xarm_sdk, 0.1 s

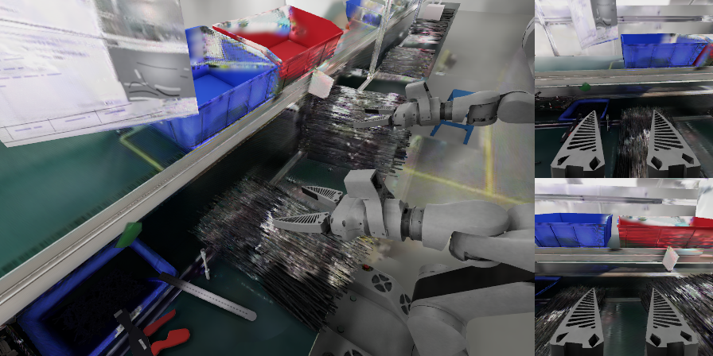R 357 -262 384, 94 0 -35, 0 -100 1, 119. L 356 257 380, 93 -1 -37, -2 -100 -2, 119. Base. Camera 172 644 818, 42 -64 -64, -84 -55 0
right.set_servo_cartesian([356.8, -262.4, 383.6, 178.9, -69.4, 0.9])
right.set_gripper_position(843)
left.set_servo_cartesian([355.7, 256.6, 379.9, -177.2, -68.5, -3.7])
left.set_gripper_position(842)
base.move(0.0, 0.0, 0.0)

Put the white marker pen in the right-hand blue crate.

right.set_gripper_position(840)
left.set_servo_cartesian([355.6, 256.6, 379.9, -177.2, -68.5, -3.8])
left.set_gripper_position(841)
base.move(7.1, -6.7, 0.0)
